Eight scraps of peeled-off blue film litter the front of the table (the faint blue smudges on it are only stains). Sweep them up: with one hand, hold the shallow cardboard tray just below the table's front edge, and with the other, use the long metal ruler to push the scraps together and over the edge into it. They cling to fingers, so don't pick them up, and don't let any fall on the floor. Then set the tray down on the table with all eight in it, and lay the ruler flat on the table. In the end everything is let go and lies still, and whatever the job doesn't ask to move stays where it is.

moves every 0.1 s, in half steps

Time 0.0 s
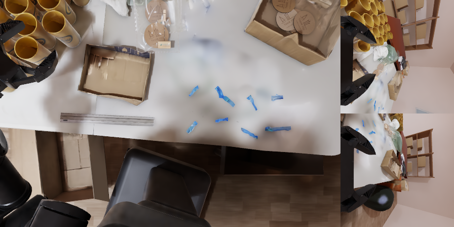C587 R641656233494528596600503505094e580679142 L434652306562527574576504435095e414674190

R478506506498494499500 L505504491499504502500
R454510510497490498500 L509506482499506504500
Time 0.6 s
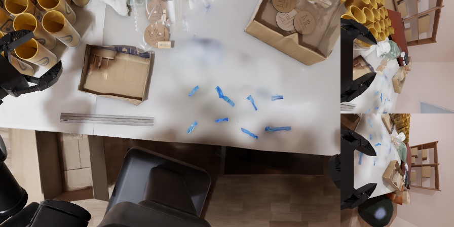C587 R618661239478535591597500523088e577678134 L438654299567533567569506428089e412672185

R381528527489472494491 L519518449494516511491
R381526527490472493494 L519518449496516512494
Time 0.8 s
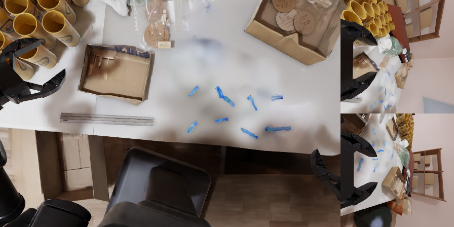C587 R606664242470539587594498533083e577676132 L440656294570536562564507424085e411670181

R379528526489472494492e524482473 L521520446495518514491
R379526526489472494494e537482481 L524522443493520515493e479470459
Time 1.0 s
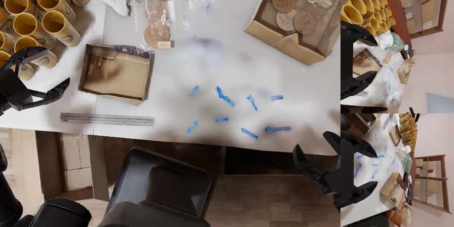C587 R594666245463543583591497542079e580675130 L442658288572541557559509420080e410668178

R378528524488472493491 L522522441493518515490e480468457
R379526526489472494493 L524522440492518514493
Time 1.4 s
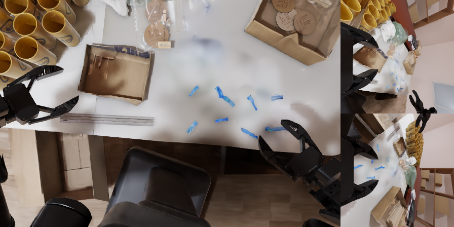C587 R571672250451552570581498558069e590673134 L447662276574550544546510412070e407662170

R376522526492470494491 L521524443492520514490
R379524526489472494494 L521524443492520514493
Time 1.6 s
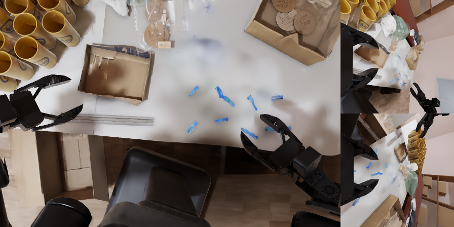C587 R558675252446555563575499566065e594673142 L449665270575555538539510409065e406660167

R381522527489472494491 L517528448495520514490
R381522527490470493494 L517530448495520514493
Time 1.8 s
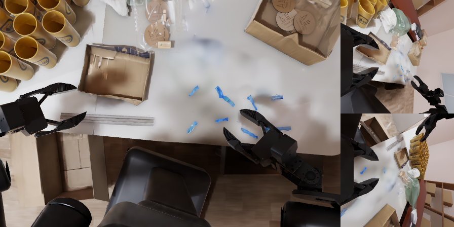C587 R546677255441559556569500573061e598674153 L451667265574559532532510406060e405657164

R384522527490472493491 L515534451492520514491e479460479
R384524527490472493494 L514536455492522514493e473458486
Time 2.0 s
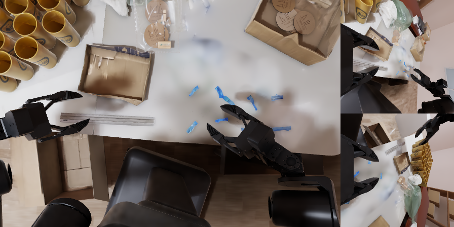C587 R535680258438562547561501579056e599674165 L452671261573563525525509404055e403654163

R381522527492472494491 L509542462492522514492
R381524527490472493494 L506544462492522514494
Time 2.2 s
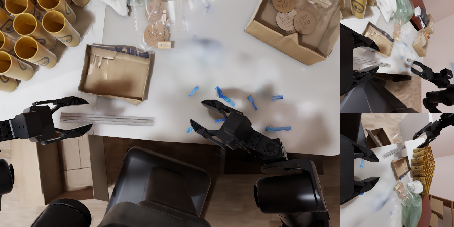C587 R523683261435565539553503585052e596673176 L453675257572568518517508402051e401650162

R381524527490472493491 L502546468490520513494
R385524528490472493494 L498548476490518513500
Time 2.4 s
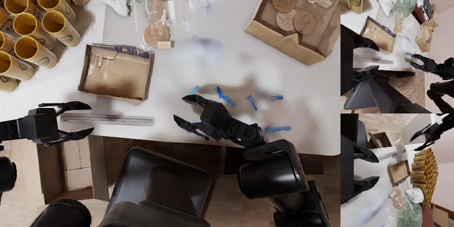C587 R511685263433568530545505589047e592672188 L453679254569571511510506401048e398648163

R386526526489472494491 L497548480493518512495
R385526525489472494494 L497548480493520512500
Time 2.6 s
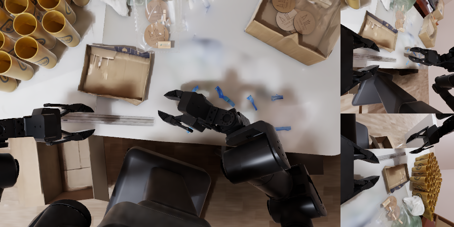C587 R499688266431570521536507593043e586669198 L453684253566575506503505400046e396646165

R388526525489474491491 L495540484493516510500e474476520
R392526525489474491494 L495532491494512508500e478478519
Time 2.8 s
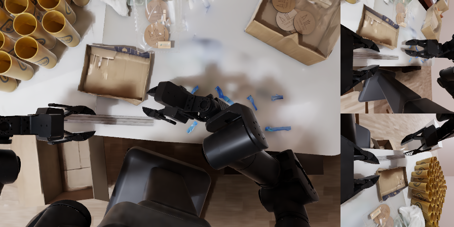C587 R487690269432572512527510596039e579666206 L452688252564577500498502400044e394644167

R416520521492480494494 L493530492495510506500
R441518515494486495500 L495528494496508505500
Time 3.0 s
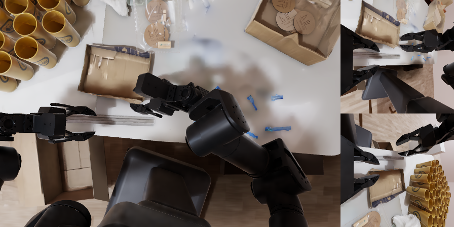C587 R479692271432574505521512597036e574662212 L452690251562578497494501400044e392643169

R470510507497492498500e486478527 L495518496
R490502503e500486513 L498506499
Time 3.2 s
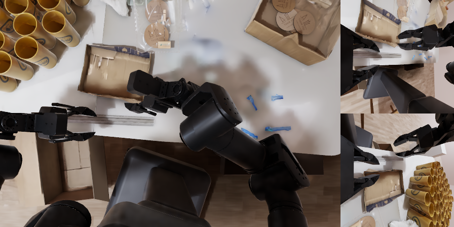C587 R476692271433574503519514597035e572660215 L451692251562579496493500400044e392643169

R502500504
hold
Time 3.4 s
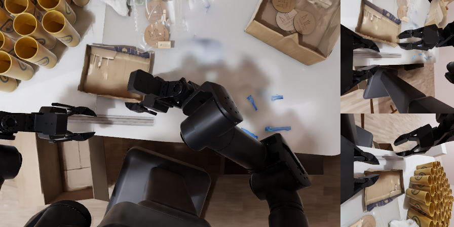C587 R477693271433574503519513597035e572660215 L451692251562579496493500400044e392643170

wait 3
R485510503502502507500 L504520505500500510500
R468520506503502512500 L505538509501500518500
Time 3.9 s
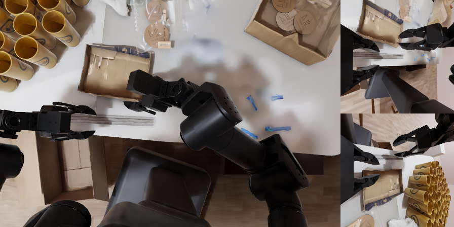C587 R475694272431572505519512597035e572661214 L451695252557582497494500400044e390642172

R451534505501502518500 L515556509501502528500
R441538508502502524500 L516572512500500536500
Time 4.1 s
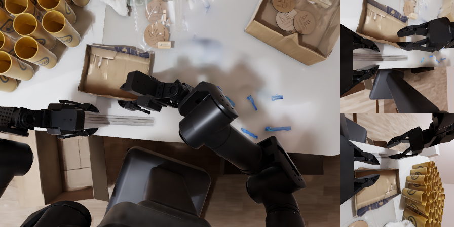C587 R469696273425566506519512598035e571663212 L451702254547588498495500400044e388640177

R458542503501502516500 L519562505499502527500
R474540498498502509500 L516548502498502519500
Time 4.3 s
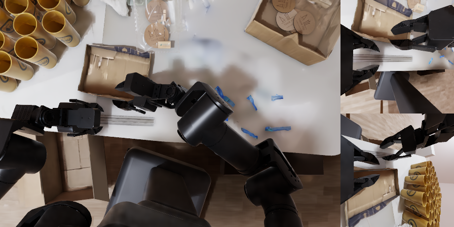C587 R465700274422562507519512597035e570665210 L453708255539592498495500400044e385639184

R482532497 L509532502500502510500
R488534496 L508520499
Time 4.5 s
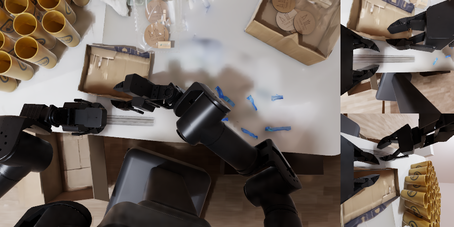C587 R463704273421561507519513597035e570665210 L453711255536593497494499400044e384639187

R489534494 L503516500
R491534495 L502514501
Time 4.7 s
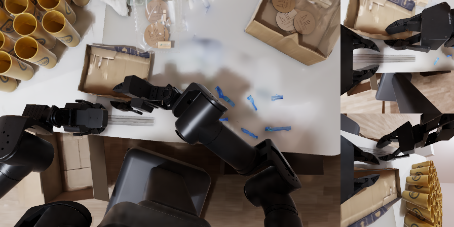C587 R462707273421561507519513597035e570665210 L454712255536593497494499400044e384639187

R492520497 L500508503
R498506499 L500504500
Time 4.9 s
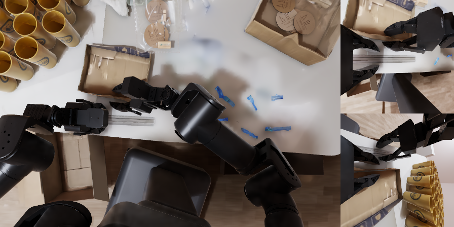C587 R462709273421561507519513597035e570665211 L454712255536593498493500400044e384639188

L500504500
L500504500
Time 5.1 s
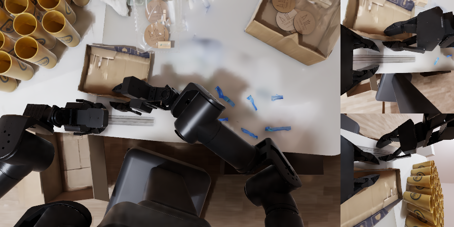C587 R462709273421561507519513597035e570664211 L454712255536593498493500400045e384639188

L498504499
L498504499
L498504499
L498504499
L498504499
L498504499
L498504499
L498504499
L498504499
R500500500500500500482 L498502499499498502489
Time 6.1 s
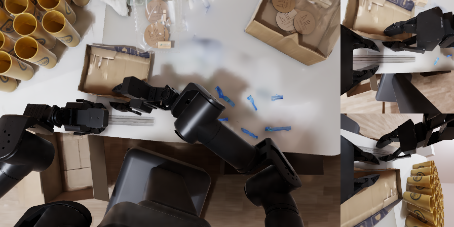C587 R462709273421561507519513597033e570664211 L454712255536593497493500400044e384639188

R500500500500500500482 L497498500499498502489
R500500500500500500477 L497498500500500500485
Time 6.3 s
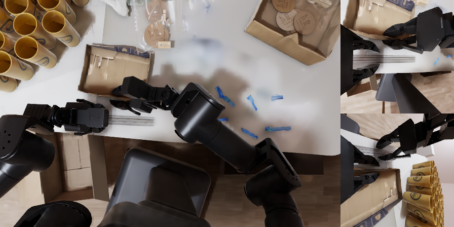C587 R462708273421561507519513597019e570664211 L454712255536593497494500400037e384639188

R500500500500500500486 L498500499500500500489
R500500500500500500485e508490509 L497500500499500502489
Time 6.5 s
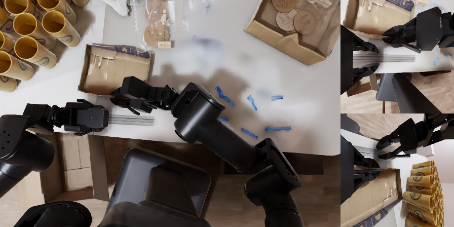C587 R462708273421561507519514597006e570664211 L454712255536593497493500400031e384639188

R500500500500500500492e508490509 L497502500499498502492
L497502500500498500493
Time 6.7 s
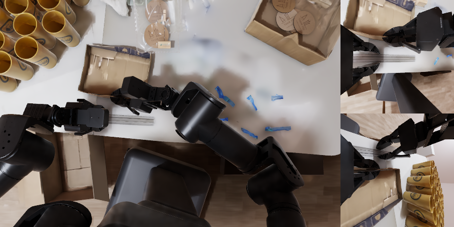C587 R462708273421561507519513597003e571663212 L454712255536593497493500400031e384639188

L497502500500498500494
L497502500500498500494
